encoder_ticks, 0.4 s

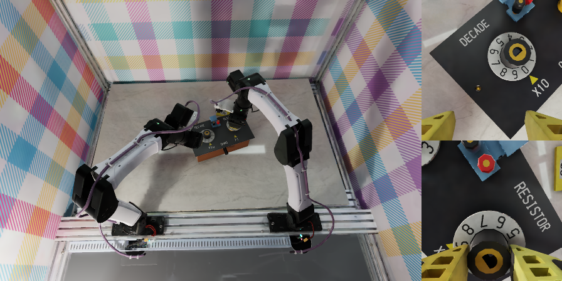R joints 27 124 122 -80 -7 -47, 390 -88 146, 5 16 -99, 96 -28 0, 32. L joints -35 84 70 -45 -1 -12, 303 92 169, 42 -29 -86, -42 -90 10, 55. Camera -162 21 959, 49 -1 -87, -2 -100 -1
2353,3462,3436,1133,1969,1517,32,1644,3001,2840,1540,2041,1914,55

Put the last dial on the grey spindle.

2360,3434,3411,1149,1941,1512,0,1644,3001,2840,1540,2041,1914,56
